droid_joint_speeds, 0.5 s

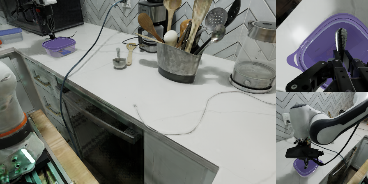R joints 14 13 43 -109 -12 118 97, 357 476 97, -1 -2 -100, 59 80 -3, 14. Camera 33 -603 430, 54 61 -58, 74 -67 -2

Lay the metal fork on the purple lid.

[0.01, 0.02, -0.01, -0.02, -0.02, 0.04, 0.02, 1.00]
